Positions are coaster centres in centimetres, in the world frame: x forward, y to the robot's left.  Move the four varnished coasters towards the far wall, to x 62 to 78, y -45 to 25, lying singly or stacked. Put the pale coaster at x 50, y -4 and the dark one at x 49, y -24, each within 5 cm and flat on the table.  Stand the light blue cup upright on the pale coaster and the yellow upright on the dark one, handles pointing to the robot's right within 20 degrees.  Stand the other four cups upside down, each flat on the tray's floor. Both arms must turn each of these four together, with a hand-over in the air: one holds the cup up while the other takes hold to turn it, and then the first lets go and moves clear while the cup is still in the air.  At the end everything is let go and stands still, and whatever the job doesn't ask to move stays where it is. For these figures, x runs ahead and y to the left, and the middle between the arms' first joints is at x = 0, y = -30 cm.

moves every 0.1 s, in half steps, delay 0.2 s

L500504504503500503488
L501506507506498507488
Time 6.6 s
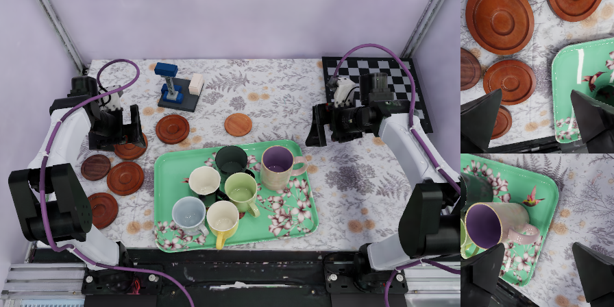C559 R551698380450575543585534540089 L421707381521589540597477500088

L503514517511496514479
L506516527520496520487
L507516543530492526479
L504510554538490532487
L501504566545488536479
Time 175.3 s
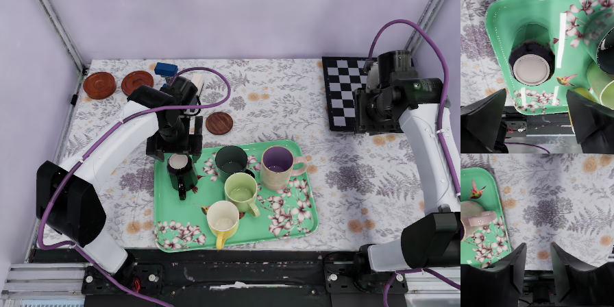C559 R573680374500588548600500501033 L460698365502596527600500495076

L554490452522548486493
L555494455520550485489
L555496455520550485493
L554498454520550485488
L555496455523550484493
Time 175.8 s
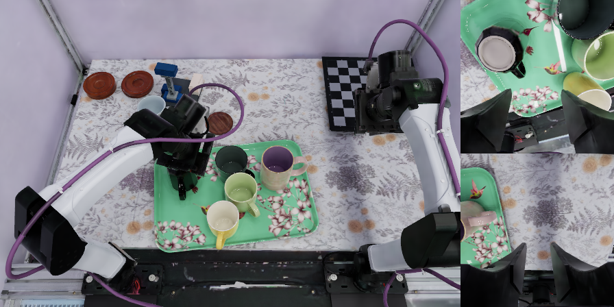C559 R573680374500588548600500501033 L469695356518591536594495467061

L557494455523550484489
L557492455523550484493
L556494457523550484489
L554498458521548483493
L542502470517536486495
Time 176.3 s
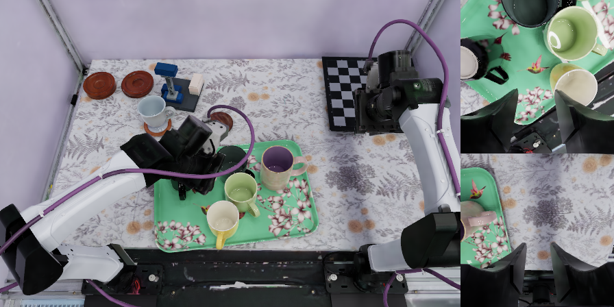C559 R573680374500588548600500501033 L478694346536585539580494440046

L537510477517536486494
L532516482516536488494
L529518484514534489495
L525518487512532488500
L523516493512528488500
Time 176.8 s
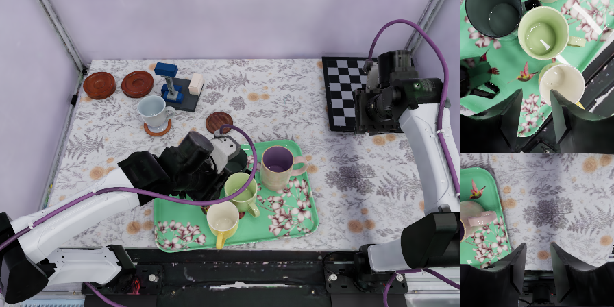C559 R573680374500588548600500501033 L483695341549578538565496424035

L519520493512526488500
L516520494511524490500
L515518496509522489500
L515518496509520489500
L512514497507516490500
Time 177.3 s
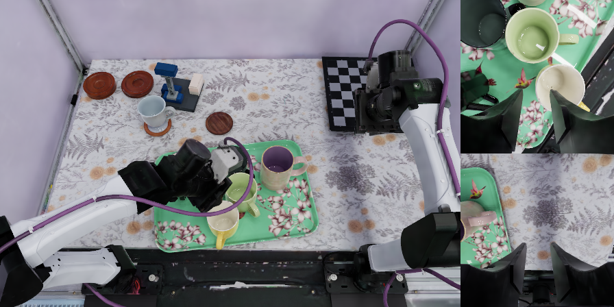C559 R573680374500588548600500501033 L485698340557575534553498415034

L509508500506510492500
L508502501503508493500
L506502501503504493500
L504504500502504495500
L504504500502504495500
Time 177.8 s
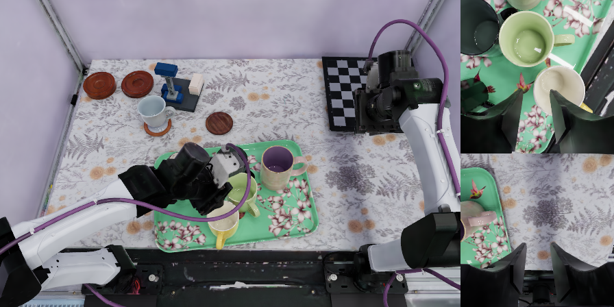C559 R573680374500588548600500501033 L486700339561573532548499412034

L503504499
hold
hold
hold
hold
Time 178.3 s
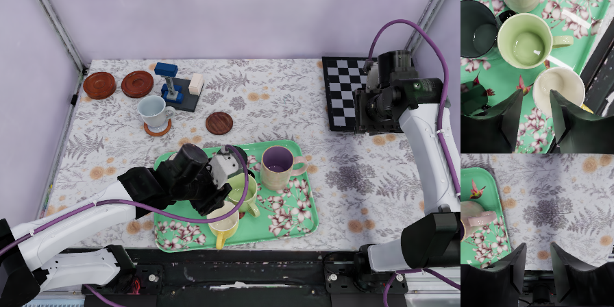C559 R573680374500588548600500501033 L487700339563571532546499411034

L499510502
L498520504
L498536504
L500544504
L503540503
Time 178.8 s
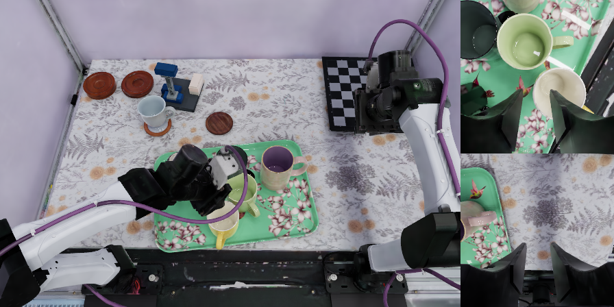C559 R573680374500588548600500501033 L487701339563571532546499411034

L504534506
L507528508
L506530507
L505528504
L505526502
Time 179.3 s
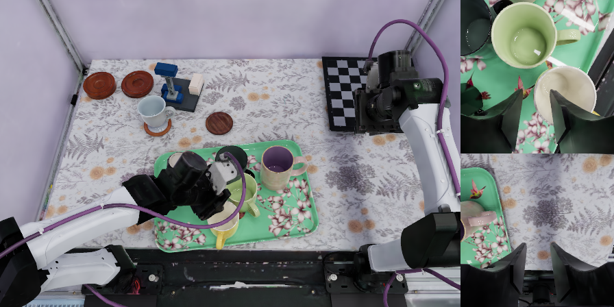C559 R573680374500588548600500501033 L486708339563570532546499411034

L504518502
L504520502
L504522502
L502522501
L502518501
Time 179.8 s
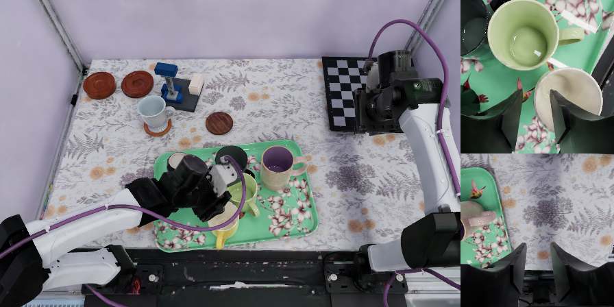C559 R573680374500588548600500501033 L487711340564570533546499411034

L502512501
L502508501
L500510500
L500510500
L498510499
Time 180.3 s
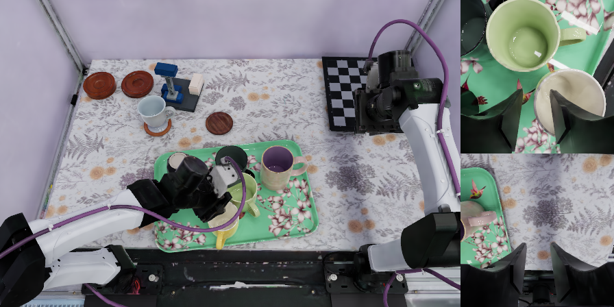C559 R573680374500588548600500501033 L487713340564569533546500411034

L498506499497500501466
L500502500499500502466
L500500500500500500478
L498502499499498502493
L498502499499498502493
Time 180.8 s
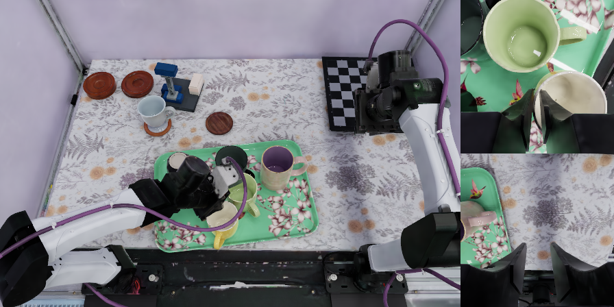C559 R573680374500588548600500501033 L487714340564570532545499411008

L498502499499498502493
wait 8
L497488501
L497474501
L497440501
L500406500
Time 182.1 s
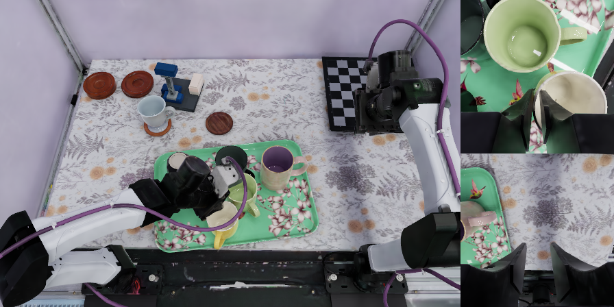C559 R573680374500588548600500501033 L487714340563571532546499411008

L509358504502502495493
L516322507508504488493
L515356505508504486493
L507370503505500489493
L499384502501498494493
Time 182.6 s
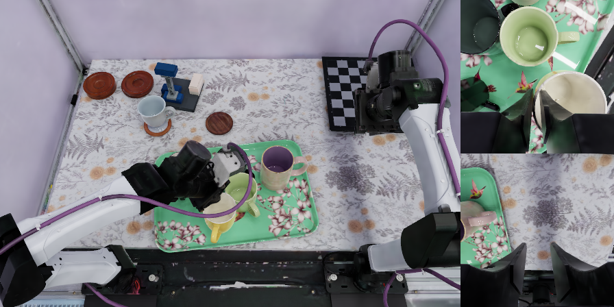C559 R573680374500588548600500501033 L486698341559574532548499412008

L503382517497488497493
L511380538499478493493
L510416555494464493493
L504446565491456496493
L503462571491448496493
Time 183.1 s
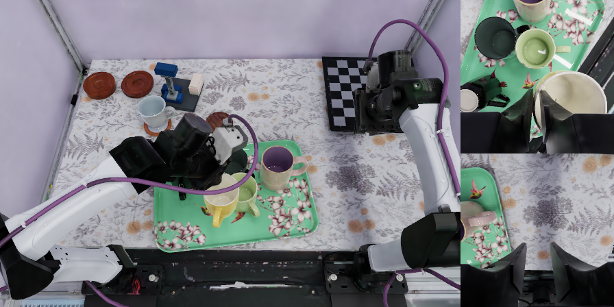C559 R573680374500588548600500501033 L487680344557575534553499415008

L504460579494446495493
L507454582499444493493
L507452587500442491493
L505456588502442490493
L500462588502440490493
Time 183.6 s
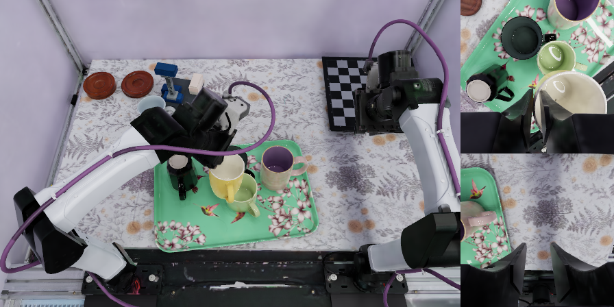C559 R573680374500588548600500501033 L487680357539582542576498435008

L496468588504440491493
L493468589506440492493
L492470591509440491493
L490472592510440492493
L485476592512440492493
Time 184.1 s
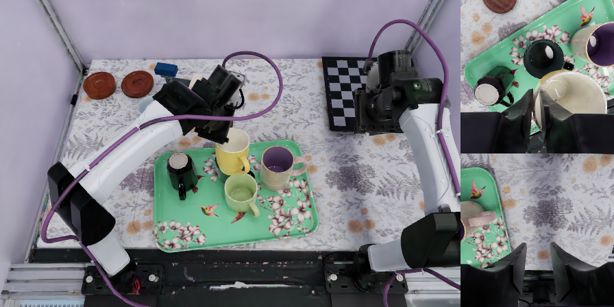C559 R573680374500588548600500501033 L488681372520584550593499464008

L481478592514440493493
L477480591516438494493
L473482591518438495493
L469484589520438494493
L463488588522438495493
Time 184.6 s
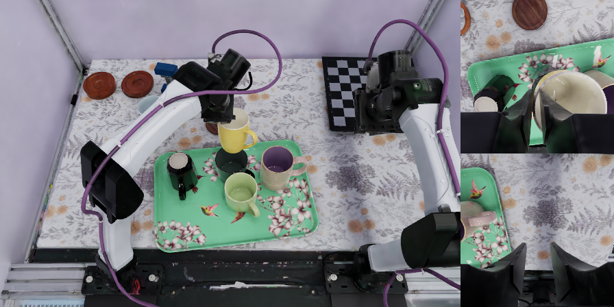C559 R573680374500588548600500501033 L486684388500584555600502497008

L456490588523438497493
L454490589527438499493
L451494585529440500493
L446498581529442500493
L450508567529450500493
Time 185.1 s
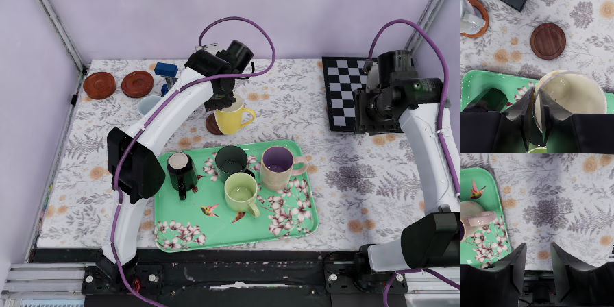C559 R573680374500588548600500501033 L481691403479580556595503531008

L457510557527458499493
L467502544525468498493
L479504537523478497493
L486508531521484498493
L489510526518488499493
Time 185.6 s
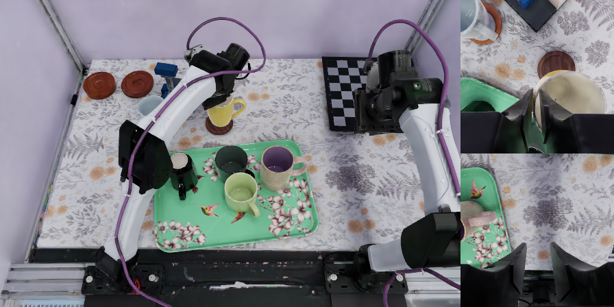C559 R573680374500588548600500501033 L474699412464576554585503553008

L489498526519490497493
L490488528521490496493
L490478526519492497493
L490472526519492497493
L491470525519494497493
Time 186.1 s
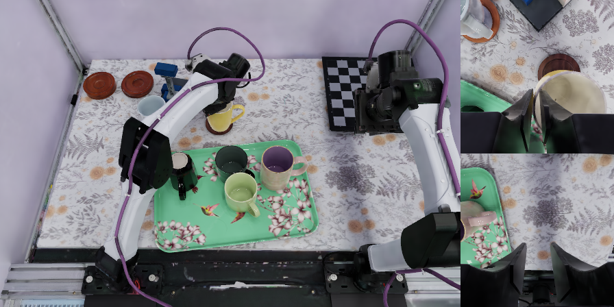C559 R573680374500588548600500501033 L474708412461575553583504556008

L489476524519494497493
L488482521519494497493
L489474519516494498493
L490460522519494497493
L491448525521494496493
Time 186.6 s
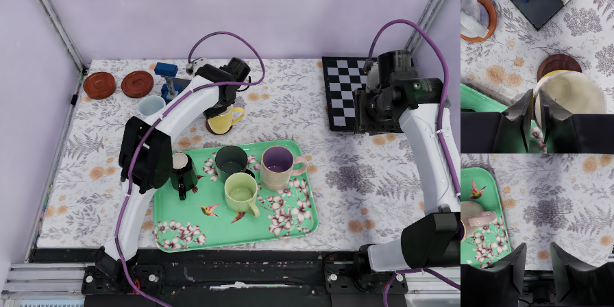C559 R573680374500588548600500501033 L474712413460575553583504556008

L491448525520494496493
L491448525520494496493
L490450522519494497493
L491450520517494497493
L494452517515496496493
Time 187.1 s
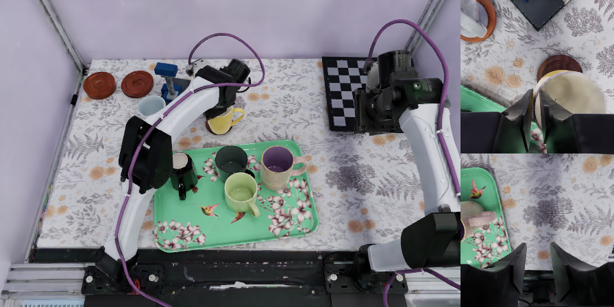C559 R573680374500588548600500501033 L474712413460575553582504557008

L498456510513498495493
L503460508511500494493
L504470506509500495493
L504488502
L503510499
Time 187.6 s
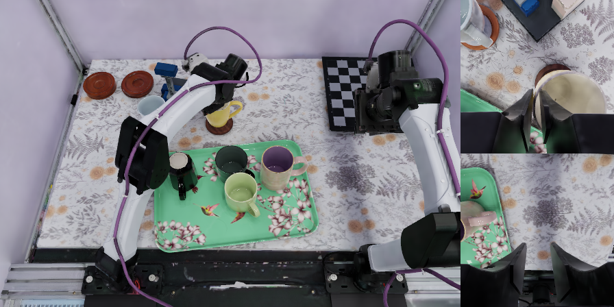C559 R573680374500588548600500501033 L472706415460571558581498559008

L503518497
L503518497
L503518497
L503518497
L503516497
L503516497
L503516497
L503516499
L503516499
L503512499
L503506499
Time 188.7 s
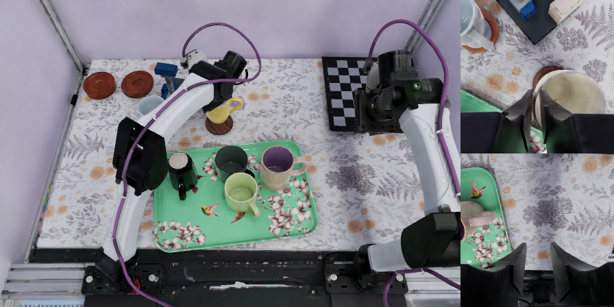C559 R573680374500588548600500501033 L472705416460570559581497559008

L503504499502500501493
L504508500503500503493
L504520502505498504493
L505530504507498508493
L504538502507498508493
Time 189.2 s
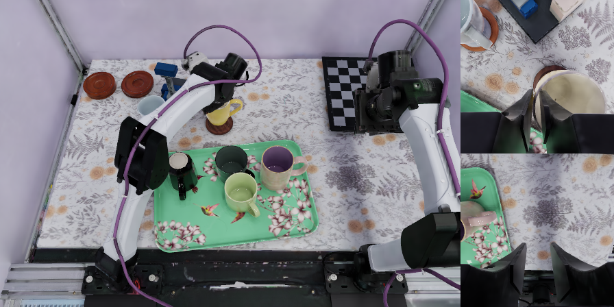C559 R573680374500588548600500501033 L472706416460571558581498559008

L501544498505498509493
L501536498503500508493
L498526499504498506493
L497516501504498506493
L496514498502498505493
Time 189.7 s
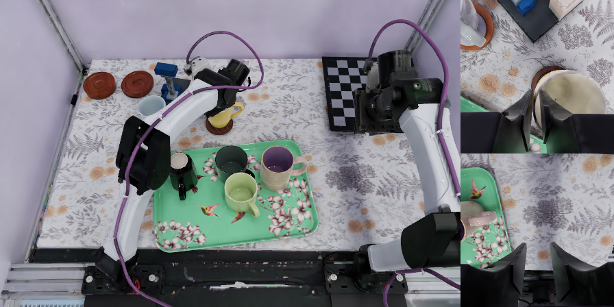C559 R573680374500588548600500501033 L473711416459569559580497559008

L495514496501500507493
L495514496501500507493
L495514496501500507527
L495512496501500507527
L494512493499500506524
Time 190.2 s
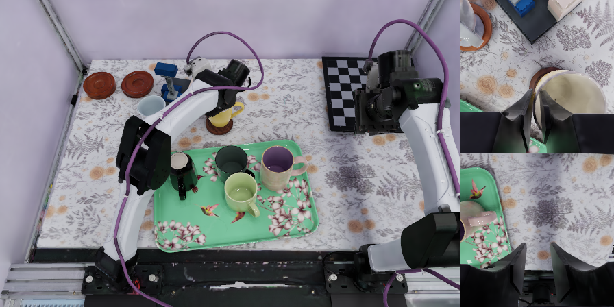C559 R573680374500588548600500501033 L473711417459569560580496560009

L494514489496500505500
L495512487494502504500
L498504490
L499502493
L501490494
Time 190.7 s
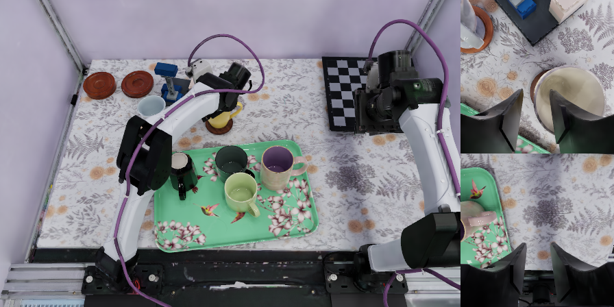C559 R573680374500588548600500501033 L473713417456566561580498560034

L503482493
L506462487
L509440484
L512420483
L514412484
